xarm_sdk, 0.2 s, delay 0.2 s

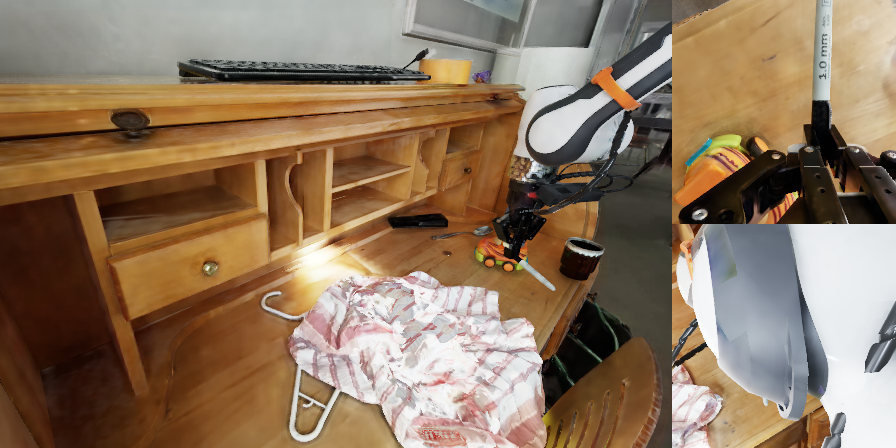R 501 -293 82, -5 6 -100, 57 82 2, 13. Camera 461 467 439, 52 -74 -43, -81 -59 4
arm.set_servo_cartesian([501.5, -292.7, 81.9, 178.6, -4.4, 145.2])
arm.set_gripper_position(122)

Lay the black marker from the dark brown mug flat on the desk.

arm.set_servo_cartesian([514.4, -271.5, 39.8, 180.2, -11.3, 140.3])
arm.set_gripper_position(4)
